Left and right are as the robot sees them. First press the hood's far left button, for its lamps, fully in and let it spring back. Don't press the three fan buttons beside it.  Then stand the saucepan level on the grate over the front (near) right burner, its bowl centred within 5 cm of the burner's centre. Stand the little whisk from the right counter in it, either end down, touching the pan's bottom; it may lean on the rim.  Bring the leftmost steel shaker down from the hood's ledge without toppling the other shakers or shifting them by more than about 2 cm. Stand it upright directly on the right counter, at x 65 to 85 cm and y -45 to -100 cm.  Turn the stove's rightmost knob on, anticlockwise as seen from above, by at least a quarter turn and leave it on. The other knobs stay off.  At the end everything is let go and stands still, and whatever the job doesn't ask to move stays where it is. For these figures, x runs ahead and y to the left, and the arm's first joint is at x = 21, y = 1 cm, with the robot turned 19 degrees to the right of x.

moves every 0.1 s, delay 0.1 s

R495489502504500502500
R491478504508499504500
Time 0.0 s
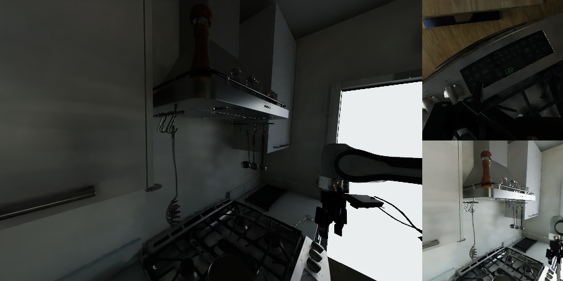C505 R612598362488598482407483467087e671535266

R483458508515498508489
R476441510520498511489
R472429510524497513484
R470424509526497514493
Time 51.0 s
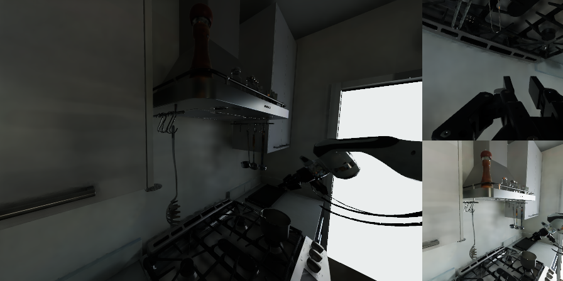C505 R596576425424560524474505404026e648526290

R490427475505509513500
R491427476505509513506
R490427476504509513506
R491427478504510513506
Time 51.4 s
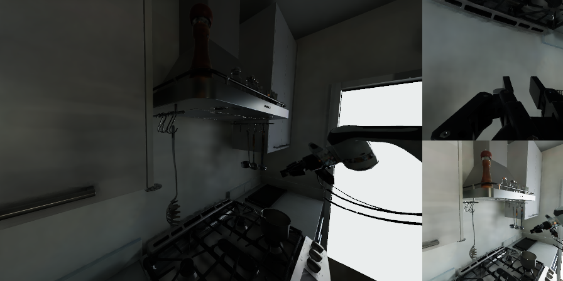C505 R593553417420550533465506406030e648529276

R491426480505510513500
R491424483505510513500
R491422485506510513500
R490421487505511513500
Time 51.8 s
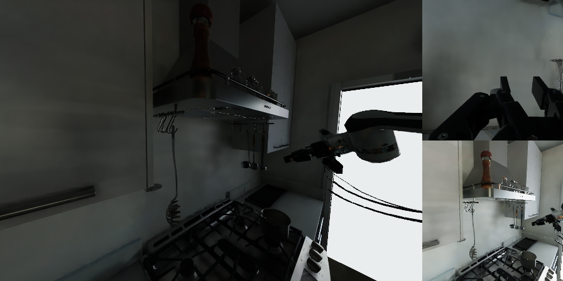C505 R591531408418540541457506410033e648533265

R490421488505511513500
R488421488505511513506
R487421489506510513506
R486421490505510513507
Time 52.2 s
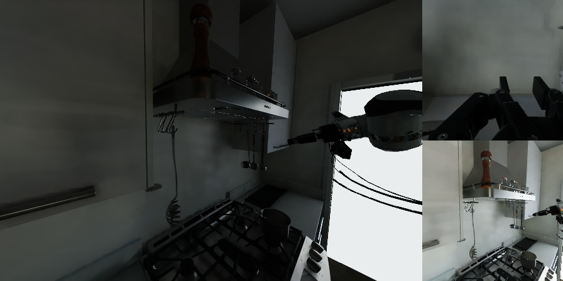C505 R589509401419529550449504414037e648537258

R485420493505509512500
R483419497504509511500
R481418502504508510500
R479419510503507507500
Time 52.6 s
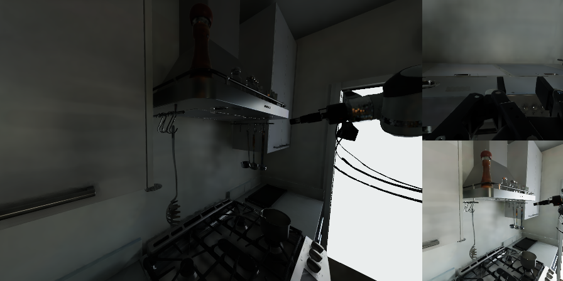C505 R584483392420516558442501419042e647538257

R477419517502507505500
R475421526502505504500
R474422531501504503500
R477434533501503502500
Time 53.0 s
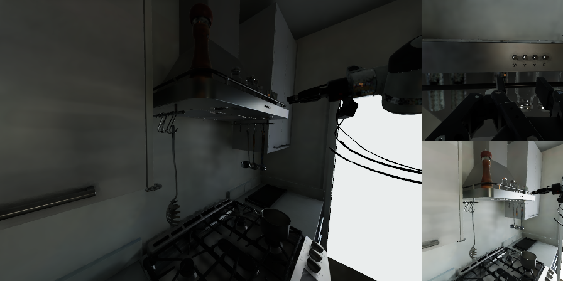C505 R579465390422513561438501421042e644535262

R481444533
R488462529
R493475524
R497485519
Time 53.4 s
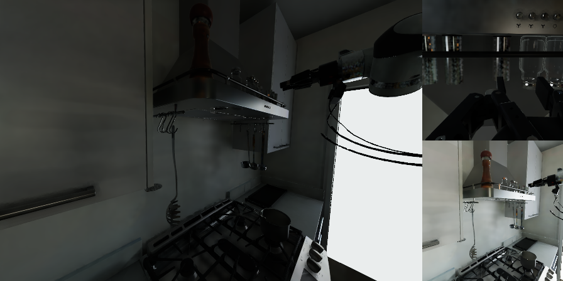C505 R574452394423512563437500422042e642531273

R498490516
R498493513
R498495513
R499497512
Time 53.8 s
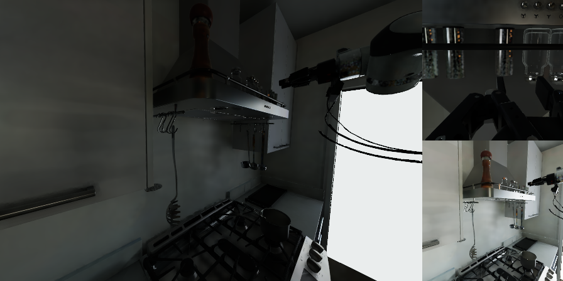C505 R573449395423512563437500422042e642529276

R499498510
R500498505
hold
R500499498
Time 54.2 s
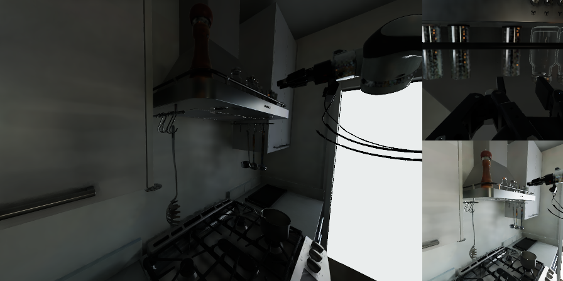C505 R573448399423512563437500423042e641529279

R500500497
R500501498
R500502499
R500502499
R500502499
R500502499
R500502499
R501502499
R501503500
R501503500
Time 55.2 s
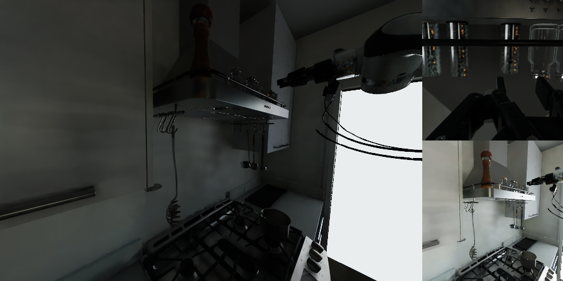C505 R573448398423511563437500422042e641529279

R501502500
hold
hold
hold
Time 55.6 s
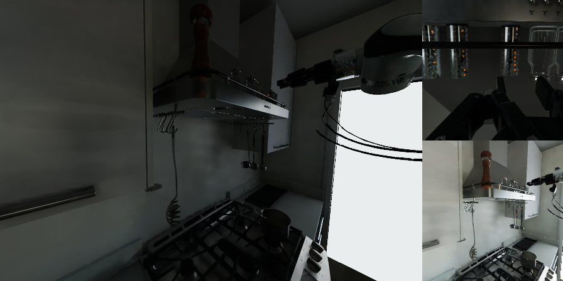C505 R573449398423512563437500423042e641529279

hold
R494500509
R487500517
R479501524
R473500529
R471497529
R472493528
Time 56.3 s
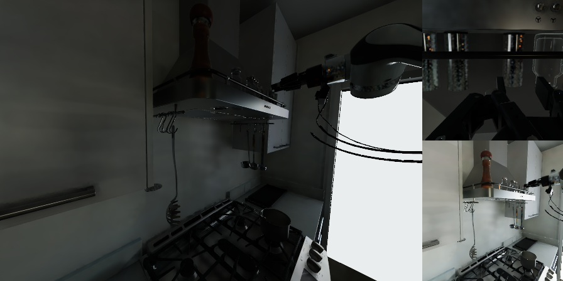C505 R568452403424513563436500423042e640528281

R475491525
R478490522
R482489519
R484489516
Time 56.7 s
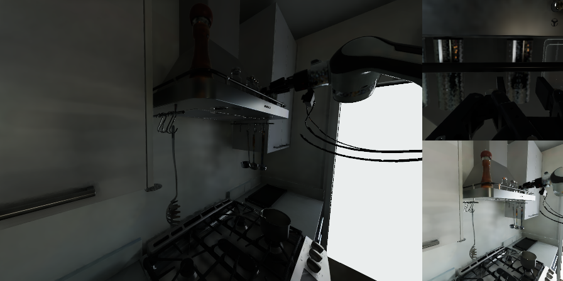C505 R560453409424513563436501423042e639527288

R488489513
R490489510
R494489507
R496489505
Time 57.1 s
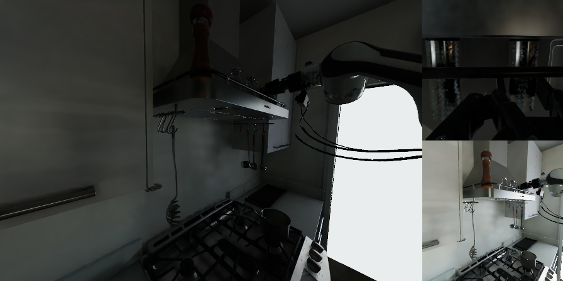C505 R557453412424513563436501423042e639527292

R498489504
R498490504
R498491504
R498491504
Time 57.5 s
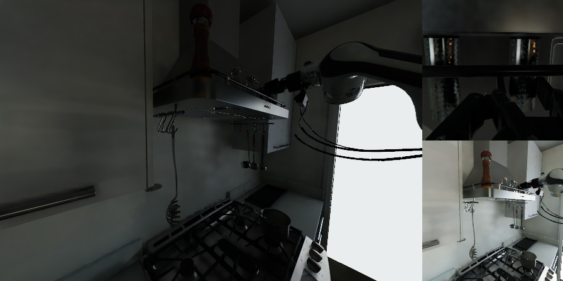C505 R557453413424513563436501423042e639527293

R499492503500499501460
R500495503500499501460
R500497501500500501461
R499499500500500500468
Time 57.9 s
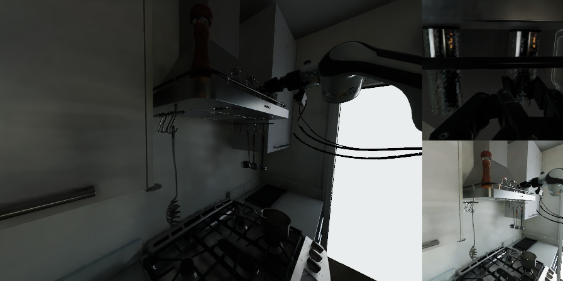C505 R557451414423512563437500423032e639527295

R499500498500500500468
R499500498500500500468
hold
hold
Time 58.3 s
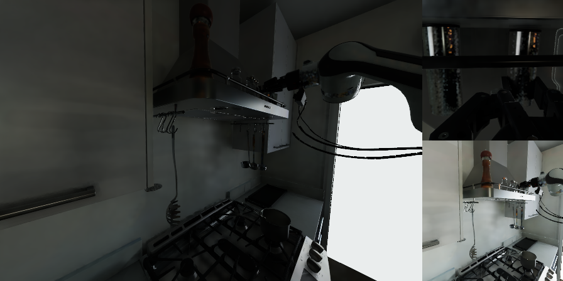C505 R556450414423511563437500423032e639526296

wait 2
R500495500
R500489500
R499479500502500502490
R499471501504499504490
R499469502504499506490
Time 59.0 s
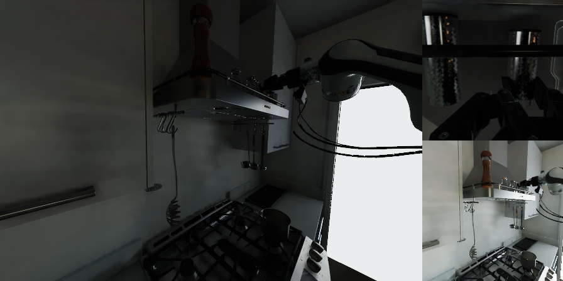C505 R556447413424510564436500423032e639526297

R500468504505499506490
R500477504503499505490
R500486504502499503490
R500492503
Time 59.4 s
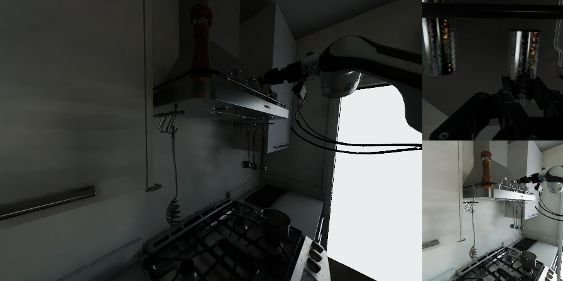C505 R556440413423504564436500423032e639526301

R499496502
R499497502
R499498502
R499499502
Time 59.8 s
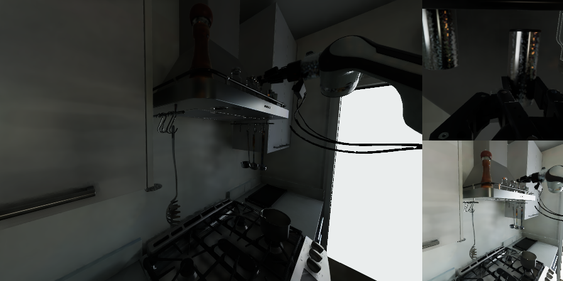C505 R556438414423503564436500423032e639526303

hold
hold
hold
hold
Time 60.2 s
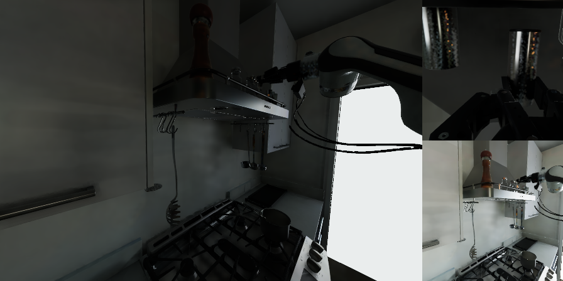C505 R556438414423503564436500423032e640526303

hold
R512501490
R524501481
R528502476
R534505469
R536509465
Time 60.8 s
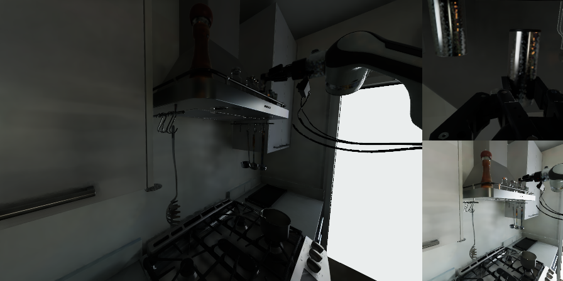C505 R561436411423501564436499423032e640526299

R537511465
R540520470
R542528475
R540532480
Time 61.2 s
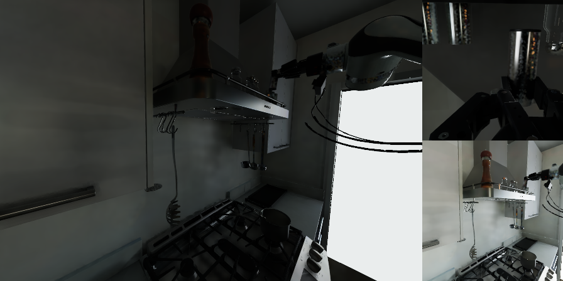C505 R570436404424502565435500424032e641527289

R536541490
R531547497
R527549502
R526550505
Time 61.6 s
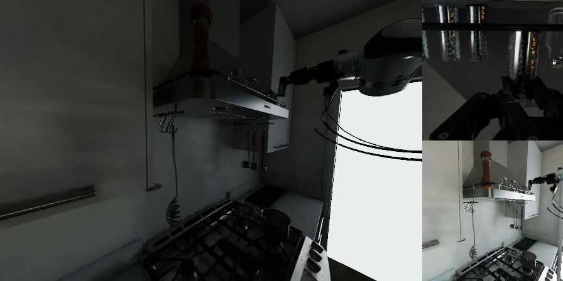C505 R579445403424503565435500424032e644528280

R526549507500499501490
R525545506
R525544507
R525544507501499502490
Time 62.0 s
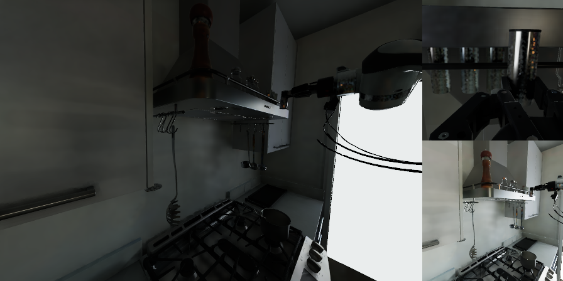C505 R584458408424506565435500424032e646529275

R525542506
R526543507501499502490
R526543507
R524541506
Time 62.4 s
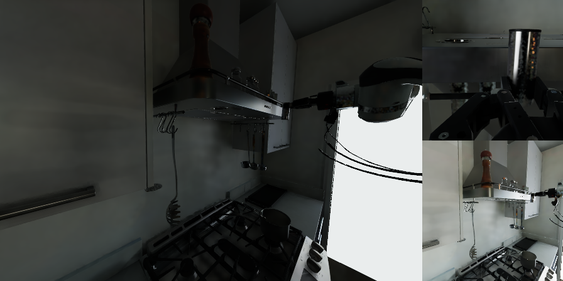C505 R590471413424507565435501424032e648530272

R524542506501500502490
R524542507
R523540506501500503490
R523541506501499503490
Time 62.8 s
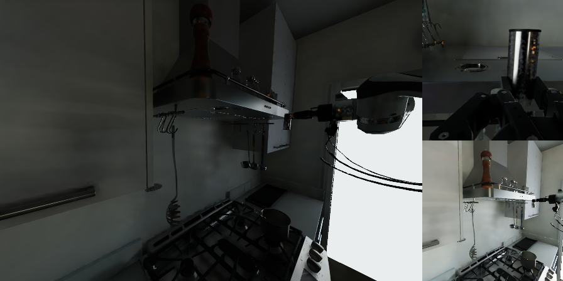C505 R595483418425508566434501425032e649531270

R524542507502499503490
R523540506502499503490
R523540507502499503490
R523541507501499503490
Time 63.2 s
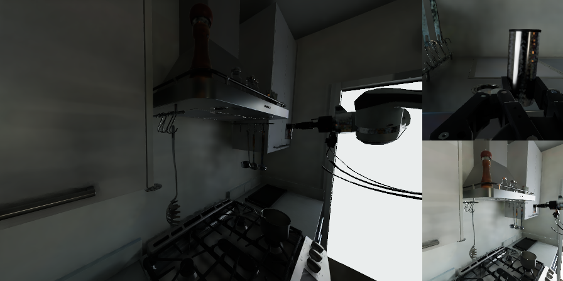C505 R601495423426509566434501425032e651531269

R522538507501499503490
R521539508502499503490
R521540509502499503490
R520539510502499503490
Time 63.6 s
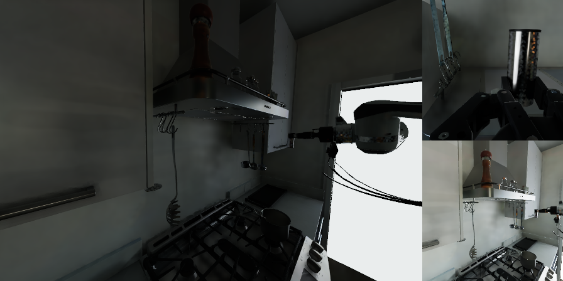C505 R606507427426509567433501426032e653531270

R520540511501499503490
R520540512501499503490
R518538511501499504490
R518539511502499504490
